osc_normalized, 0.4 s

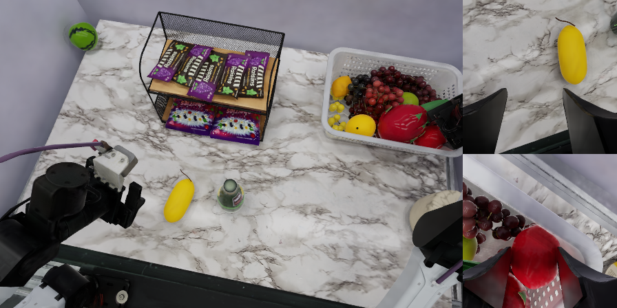R 522 -488 92, 28 -43 -86, -83 -55 0, 53. L 226 220 152, 65 -25 -72, -35 -94 0, 66. Camera 134 -29 779, 32 7 -94, 18 -98 -1

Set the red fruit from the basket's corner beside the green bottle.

[0.000, 0.002, 0.182, -0.028, -0.069, -0.001, 0.19, 0.000, 0.000, 0.000, 0.000, 0.000, 0.000, -0.55]
